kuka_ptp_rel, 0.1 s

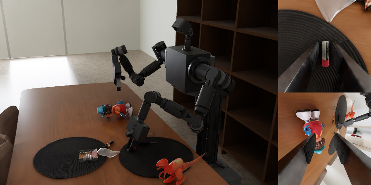R joints 151 -92 76 87 62 -108 61, 434 -149 190, 11 76 -65, 9 64 76, 34. L joints -126 -67 138 -102 -24 94 -53, 525 367 22, 38 3 -92, 8 -100 0, 24. Camera 946 1679 845, -32 -88 -34, -94 34 0

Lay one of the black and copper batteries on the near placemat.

R: GRIP(34.0)
L: PTP_REL {A1 -0.56, A2 0.06, A3 -0.09, A4 -0.37, A5 -0.46, A6 0.85, A7 -0.04}
L: GRIP(28.0)
